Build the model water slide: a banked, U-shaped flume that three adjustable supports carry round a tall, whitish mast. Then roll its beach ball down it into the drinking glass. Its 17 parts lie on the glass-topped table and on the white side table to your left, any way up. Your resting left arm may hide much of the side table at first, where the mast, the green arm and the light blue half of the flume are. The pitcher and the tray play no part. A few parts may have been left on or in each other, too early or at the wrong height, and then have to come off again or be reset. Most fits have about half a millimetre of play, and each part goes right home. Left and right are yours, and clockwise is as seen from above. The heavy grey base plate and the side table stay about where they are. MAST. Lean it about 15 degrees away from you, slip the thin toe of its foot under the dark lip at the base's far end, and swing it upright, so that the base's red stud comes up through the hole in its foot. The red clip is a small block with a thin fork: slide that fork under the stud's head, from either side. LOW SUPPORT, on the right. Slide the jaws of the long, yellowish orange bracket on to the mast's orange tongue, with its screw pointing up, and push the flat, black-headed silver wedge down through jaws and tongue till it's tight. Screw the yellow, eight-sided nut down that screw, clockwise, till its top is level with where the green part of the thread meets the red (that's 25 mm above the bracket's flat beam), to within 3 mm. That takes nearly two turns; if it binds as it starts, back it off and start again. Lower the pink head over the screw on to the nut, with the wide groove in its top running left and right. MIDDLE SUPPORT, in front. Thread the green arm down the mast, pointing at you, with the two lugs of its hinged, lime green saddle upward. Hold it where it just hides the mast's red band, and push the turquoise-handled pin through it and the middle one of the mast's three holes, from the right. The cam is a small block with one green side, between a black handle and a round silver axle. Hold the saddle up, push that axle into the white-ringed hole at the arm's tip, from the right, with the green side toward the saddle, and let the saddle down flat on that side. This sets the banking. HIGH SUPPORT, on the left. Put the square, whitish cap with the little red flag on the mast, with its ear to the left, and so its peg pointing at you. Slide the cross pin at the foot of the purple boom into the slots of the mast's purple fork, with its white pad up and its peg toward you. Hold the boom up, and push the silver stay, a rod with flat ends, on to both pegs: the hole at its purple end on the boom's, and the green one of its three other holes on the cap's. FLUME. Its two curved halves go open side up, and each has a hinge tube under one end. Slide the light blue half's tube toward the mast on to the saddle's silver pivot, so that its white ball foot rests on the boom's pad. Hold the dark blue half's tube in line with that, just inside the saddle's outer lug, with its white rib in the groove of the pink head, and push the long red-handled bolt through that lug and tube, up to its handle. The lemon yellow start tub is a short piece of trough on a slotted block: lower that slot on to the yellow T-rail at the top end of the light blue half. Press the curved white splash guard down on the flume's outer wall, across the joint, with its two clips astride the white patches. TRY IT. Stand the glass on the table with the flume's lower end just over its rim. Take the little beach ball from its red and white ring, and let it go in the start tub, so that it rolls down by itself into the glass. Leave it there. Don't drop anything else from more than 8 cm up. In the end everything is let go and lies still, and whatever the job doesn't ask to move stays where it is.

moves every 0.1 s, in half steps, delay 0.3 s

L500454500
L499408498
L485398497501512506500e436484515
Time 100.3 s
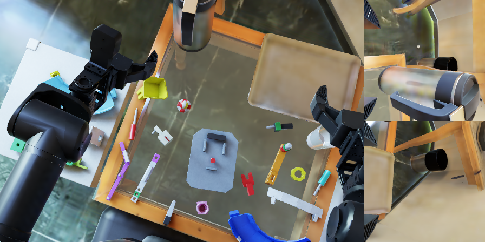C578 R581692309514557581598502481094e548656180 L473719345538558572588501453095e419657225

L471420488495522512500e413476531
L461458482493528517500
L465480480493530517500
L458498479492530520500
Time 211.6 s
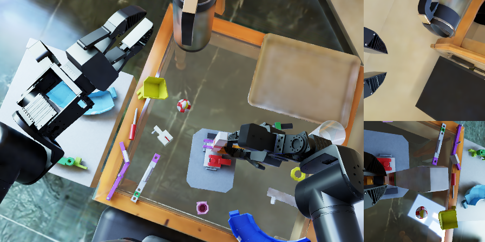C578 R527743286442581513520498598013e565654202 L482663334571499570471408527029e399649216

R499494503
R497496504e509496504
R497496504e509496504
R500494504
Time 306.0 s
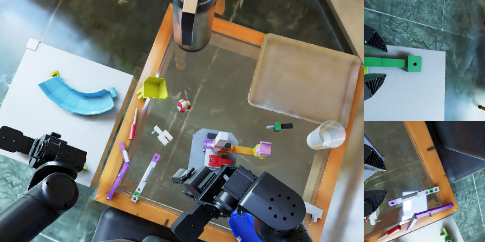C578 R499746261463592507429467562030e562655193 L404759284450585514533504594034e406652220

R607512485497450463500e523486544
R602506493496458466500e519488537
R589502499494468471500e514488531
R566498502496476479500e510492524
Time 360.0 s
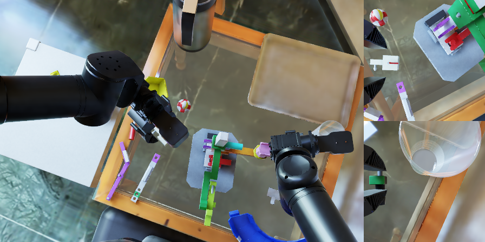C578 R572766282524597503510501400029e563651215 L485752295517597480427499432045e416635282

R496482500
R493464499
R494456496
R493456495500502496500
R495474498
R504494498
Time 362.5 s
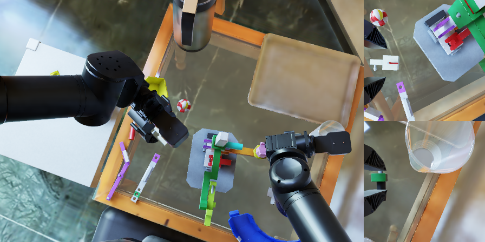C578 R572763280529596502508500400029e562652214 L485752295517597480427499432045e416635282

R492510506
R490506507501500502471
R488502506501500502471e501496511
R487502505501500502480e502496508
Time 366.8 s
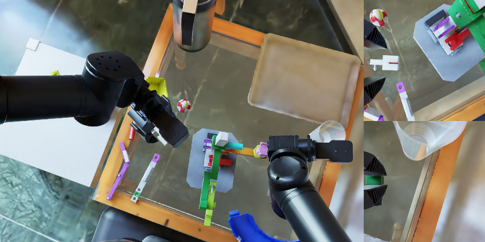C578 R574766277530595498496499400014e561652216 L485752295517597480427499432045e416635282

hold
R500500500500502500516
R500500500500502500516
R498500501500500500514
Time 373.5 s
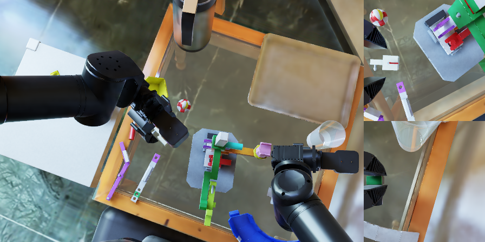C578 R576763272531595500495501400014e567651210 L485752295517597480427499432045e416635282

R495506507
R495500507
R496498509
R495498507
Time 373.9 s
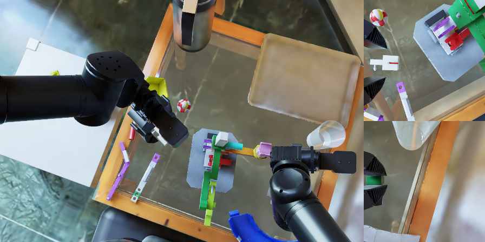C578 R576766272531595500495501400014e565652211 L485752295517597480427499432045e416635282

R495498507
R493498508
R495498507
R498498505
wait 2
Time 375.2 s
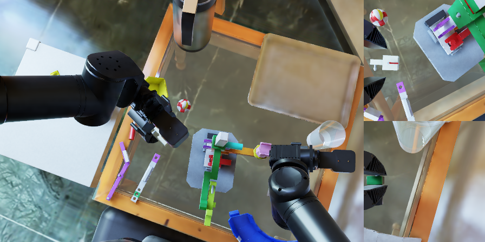C578 R575766274531595501495502400019e565652212 L485752295517597480427499432045e416635282

R503500496
hold
R504500498
R496474497
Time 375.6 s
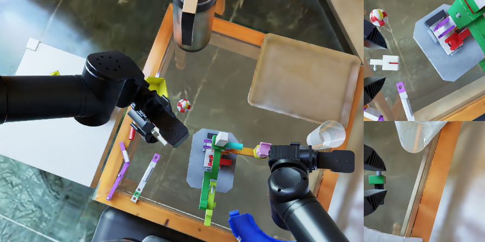C578 R574766274530595501495502400029e565652211 L485752295517597480427499432045e416635282

R489448497
R509448482491502491500
R531456464480504483500
R526476480487502489500
R511492499
hold
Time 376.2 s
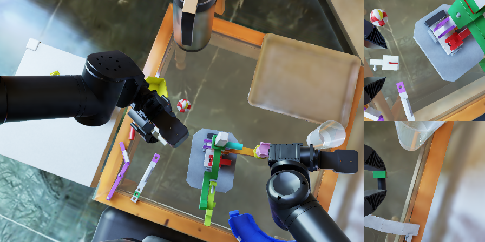C578 R576757270535594495493497400029e569651209 L485752295517597480427499432045e416635282

hold
hold
R500500504503498501500e501500497
R489496522507492501500e496502493
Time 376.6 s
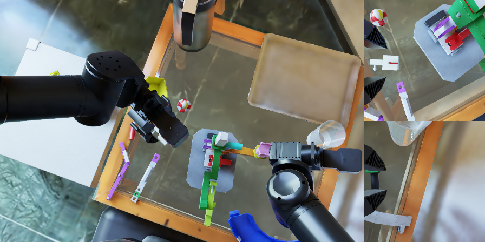C578 R578755269538592492493494400029e570651209 L485752295517597480427499432045e416635282

R475492544516486501500e489506488
R457486565524482503500e483510484
R438476581530476507500e476514479
R437464591534472505500e470514473
R441450595538472500500e467516470
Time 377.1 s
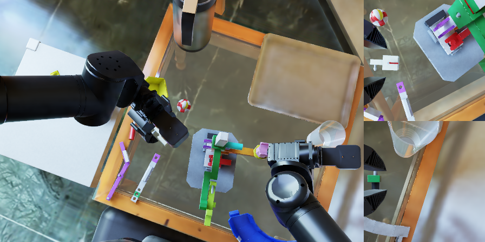C578 R576753275539592502500502400029e569651207 L485752295517597480427499432045e416635282

R444438596542472499500e462514466
R454426589540472495500e462514461
R470418576538474492500e460512458
R485412562538476487500e460510453
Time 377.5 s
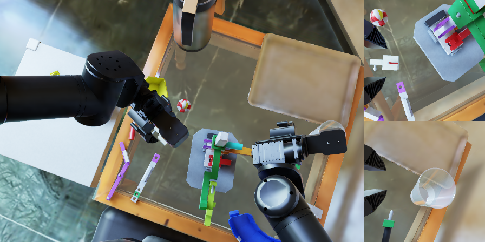C578 R565744295535587535522528407029e563654201 L485752295517597480427499432045e416635282

R501416542533478481500e459508451
R515424524525480478500e459504451
R527436509519482477500e459502451
R539448493514484475500e462498452
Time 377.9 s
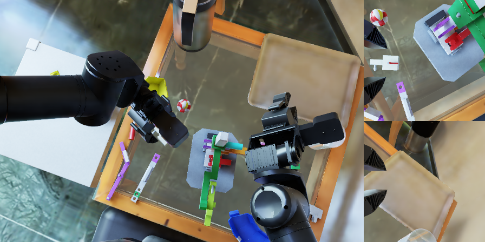C578 R561726310533569565545549425029e556656192 L485752295517597480427499432045e416635282

R544464477507486474500e463496454
R549476468500490473500e466494459
R547488460496492475500e470494464
R542496460494494480500e474494466
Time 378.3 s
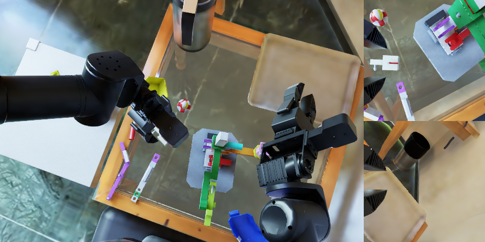C578 R567713312534553578565546440029e549656182 L485752295517597480427499432045e416635282

R536504461493496486500e477494473
R527502470495498489500e482496482
R515502481497500495500e487498489
R504500494e492500497
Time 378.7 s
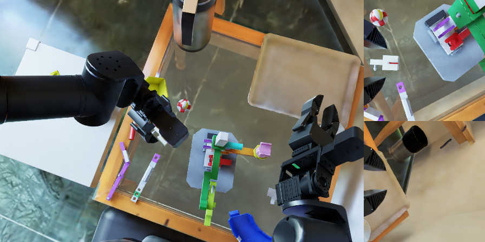C578 R577711304538549579577531444029e544655175 L485752295517597480427499432045e416635282

hold
hold
R496500502
R496500502
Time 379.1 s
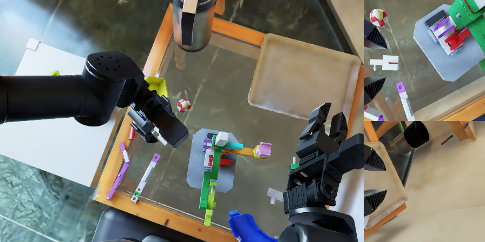C578 R580711301540549578578526444029e542654173 L485752295517597480427499432045e416635282

hold
R495506503497496499500e501500502
R485522506490484494500e503502505
R473546505483470489500e504504512
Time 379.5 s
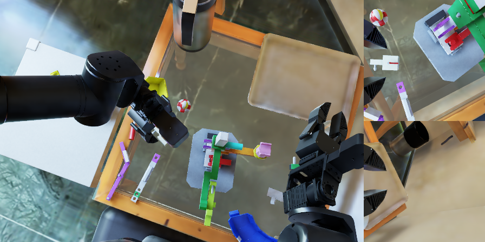C578 R580711301539549578578527444029e542654173 L485752295517597480427499432045e416635282

R467574497475462486500e505504518
R465600480465458489500e507506521
R469616457457456491500e507506526
R484622430450458494500e507506526
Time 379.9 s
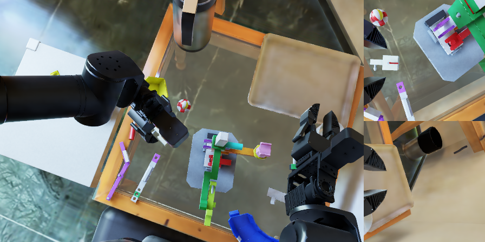C578 R575718301530554579588517455029e542655174 L485752295517597480427499432045e416635282

R495618408445466499500e507506526
R511602395446476501500e508504525
R516582391450484503500e507504523
R519560400457492504500e506504520
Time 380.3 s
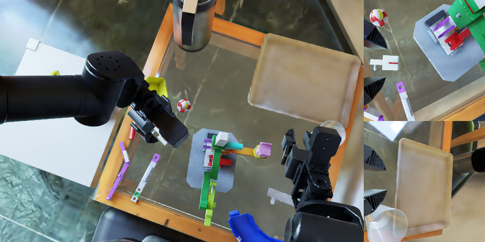C578 R569743289510578562599501484029e543656179 L485752295517597480427499432045e416635282

R517538424468496503500e504502516
R511520456480498501500e502502513
R503506485494500501500e501500506
hold
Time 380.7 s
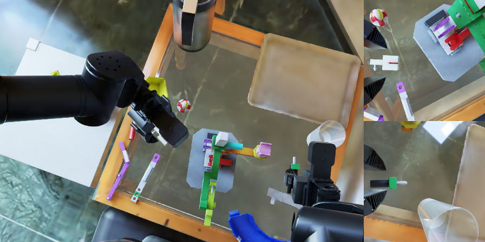C578 R572759267502594533600499495029e545657183 L485752295517597480427499432045e416635282

hold
hold
hold
R497516508499500498500
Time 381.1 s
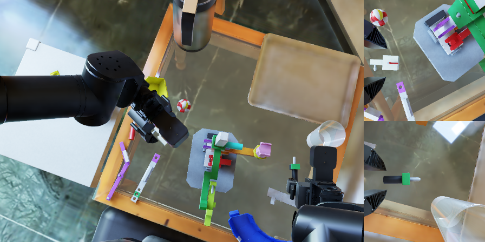C578 R574760263502596527600499496029e545657184 L485752295517597480427499432045e416635282

R499528512497498495500
R499526512499498494500
R500522509e526500511
R500520504e536498509
R516514501497498495500
R512508501
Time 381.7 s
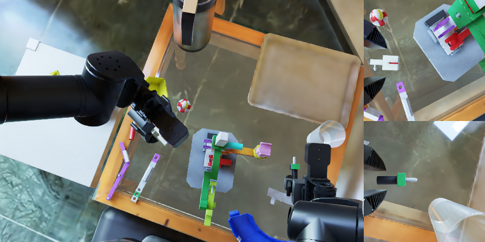C578 R572765265504596527600497496029e545657188 L485752295517597480427499432045e416635282

R508508503
R506512504e530496507
R505514504e535496507
R517510498
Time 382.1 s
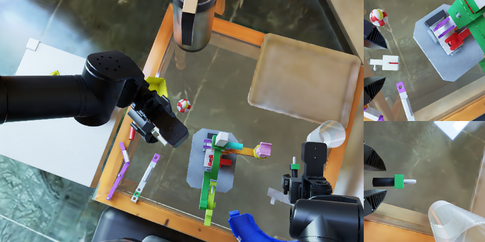C578 R573768266505596526600496496029e549657189 L485752295517597480427499432045e416635282

R511504499499498498471
R510502497499500498471
R511500499499500498481
R510500497499500498486
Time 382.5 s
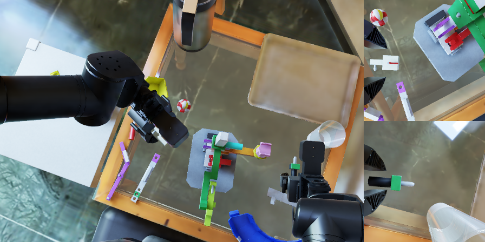C578 R572770267504596527600497496020e553657190 L485752295517597480427499432045e416635282

R510500497499500498486
R510500497499500498486
R510500497
R505500497
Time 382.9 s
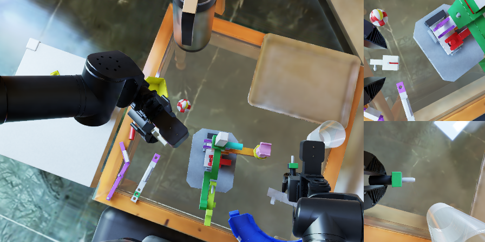C578 R572770267504596527600497496015e553657191 L485752295517597480427499432045e416635282

hold
hold
hold
hold
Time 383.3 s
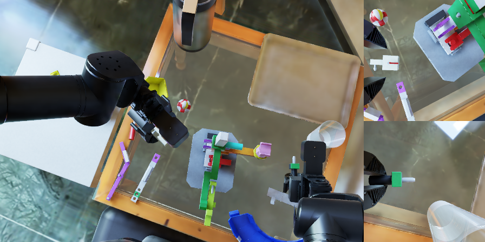C578 R573770267505596526600496496015e553656190 L485752295517597480427499432045e416635282

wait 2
R498482501
R498466501
R496456506
R496456505e519494477
R497474504e520496485
R504490503
R496500500
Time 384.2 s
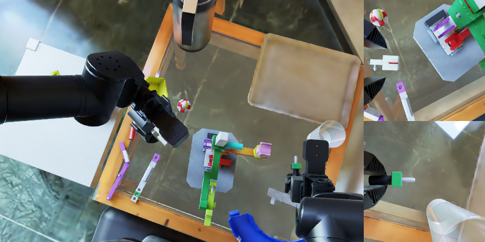C578 R573763266505597526600496496015e553656187 L485752295517597480427499432045e416635282

hold
R496494509501498502490e499500503
R491480527503494505490e497502511
R486460552505490506490e490504521
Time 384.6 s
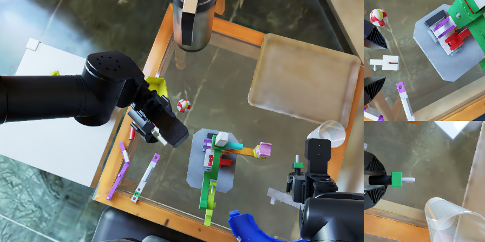C578 R573761267505596526600496496015e556656186 L485752295517597480427499432045e416635282

R481440573507490510490e484506531
R476424580508490512490e481506537
R483414581510494511490e482504539
R483414572508496512490e482502539
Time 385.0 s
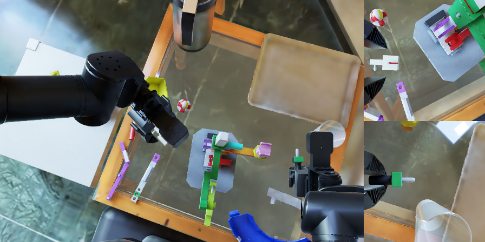C578 R572756272501596527600499502015e555656189 L485752295517597480427499432045e416635282

R486420561507498510490e483502536
R489434548507500510490e486500530
R490456532505500506490e489500519
R495480516e493500508
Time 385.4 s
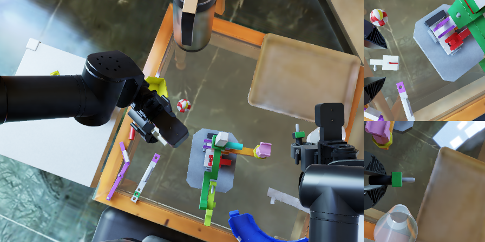C578 R570740285492595531600506507015e552657195 L485752295517597480427499432045e416635282

R491494509
R491498505
R491498505
R493498504
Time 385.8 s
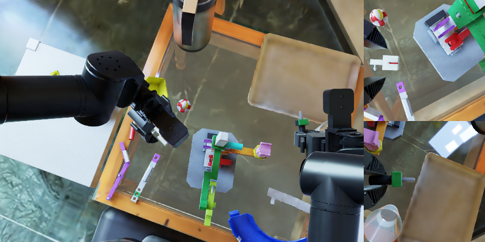C578 R569733290490594533599508507015e551657199 L485752295517597480427499432045e416635282

R493498504
R496500505
R497500504
hold
hold
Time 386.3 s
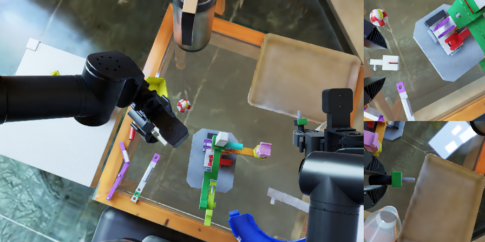C578 R569733290489594533599509507015e551657199 L485752295517597480427499432045e416635282

hold
R537506497497506495490e504500507
R614516486492514484490e512496523
R665522471486518478490e518494536
R631518471487516484490e516494530
R551510485495508496490e507498514
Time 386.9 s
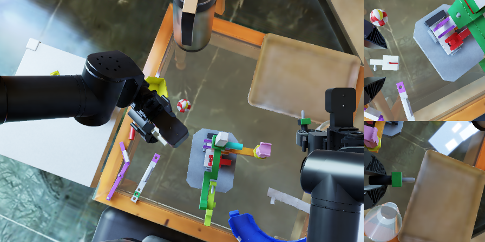C578 R575734290494594532600505504015e551657200 L485752295517597480427499432045e416635282

R506504499
hold
hold
hold
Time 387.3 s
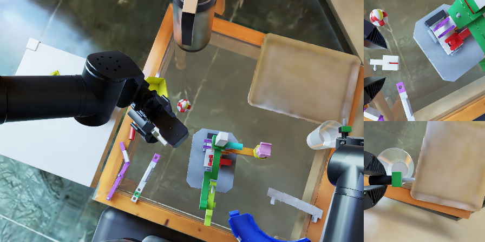C578 R595736286505596527600496496015e553656205 L485752295517597480427499432045e416635282

hold
L508496476495492491460
L516490452492482480460
L514490439488478477465
L515490438488478477484
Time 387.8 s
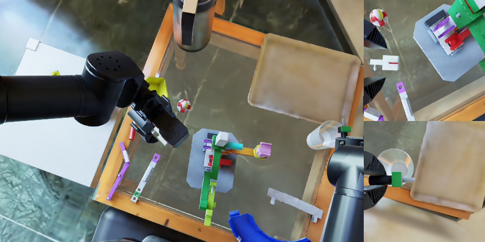C578 R595736286505596527600496496015e553656205 L486752294519596480427500431040e415635281

L518488439487480475500
L514488436487480475500
L514488439488478477500
L514488436486478478500
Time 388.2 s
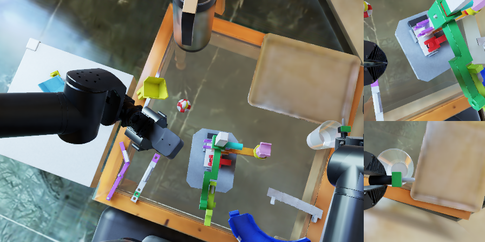C578 R595736286505596527600496496015e553656205 L490750283538590478439506421000e406636276

L515490438487478475500
L515490441488478477500
L511492438486478478500
L514490439488480477500
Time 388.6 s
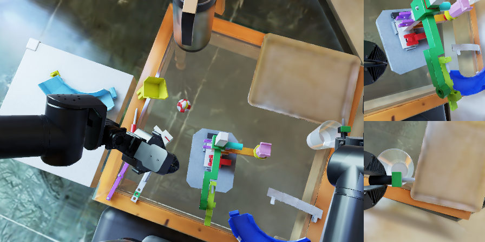C578 R595736286505596527600496496015e553656205 L494747271557579478454509412000e399638268

L509494439488480477500
L514492439486478478500
L512494444487480480500
L511494452491484482500
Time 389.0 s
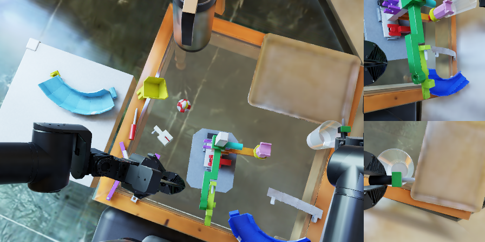C578 R595736286505596527600496496015e553656205 L498744259574565482470508405000e396641260

L506498463494486488500
L502500479495492494500
L502500483495494494500
L506496486496492493500
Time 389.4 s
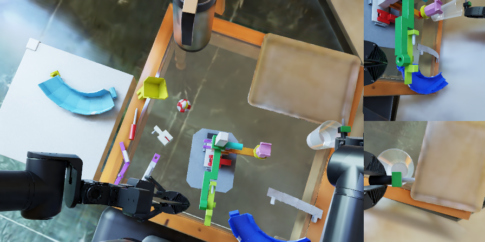C578 R595736286505596527600496496015e553656205 L501742249584553488484504401000e396645252

L506498481496492493500
L503498485496494493500
L503500487497496495500
L503500487497494495500
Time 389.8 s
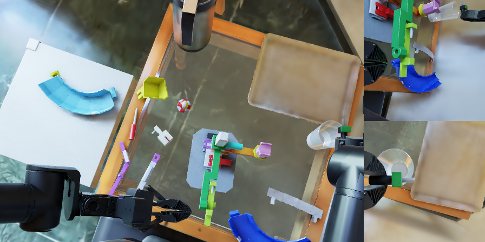C578 R595736286505596527600496496015e553656205 L502741245587548491489502401000e398646249

L504498487497494495500
L501500488
hold
hold
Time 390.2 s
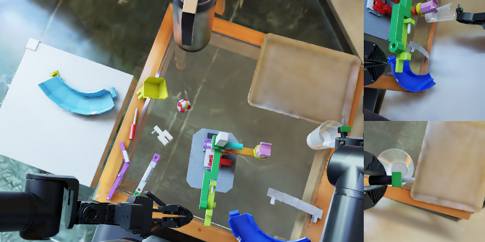C578 R595736286505596527600496496015e553656205 L503741242590544494493500400000e399648246

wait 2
L513508500
L529516499
L537516497
L534518501
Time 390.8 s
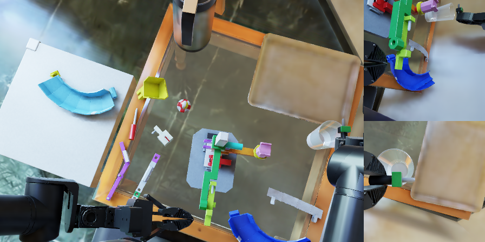C578 R595736286505596527600496496015e553656205 L503741241590543494494500400000e400649245

L528510501
L523498502
L512482505
L507466505
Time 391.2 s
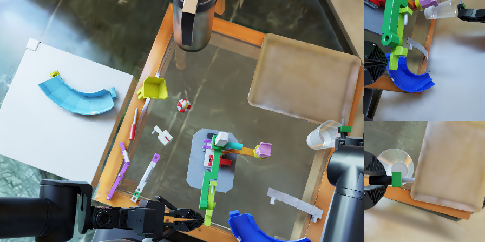C578 R595736286505596527600496496015e553656205 L510744240590543494494500400000e406652244

L502462513
L505460513
L506460520
L506462520
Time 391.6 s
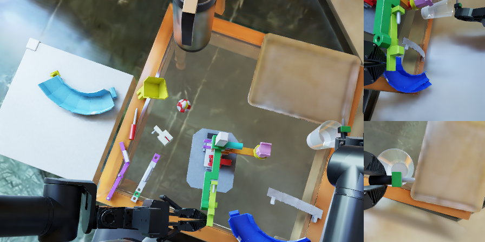C578 R595736286505596527600496496015e553656205 L512741241590543494494500400000e404651245

L505478513
L504490507
L502498504
L500498504
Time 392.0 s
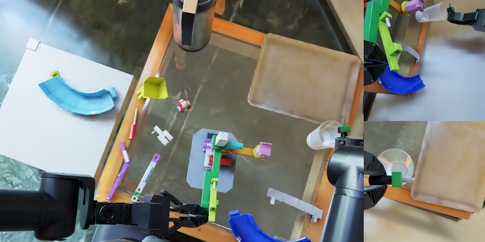C578 R595736286505596527600496496015e553656205 L512734243590543494494500400000e399648247

L500498504
L500498504
hold
hold
hold
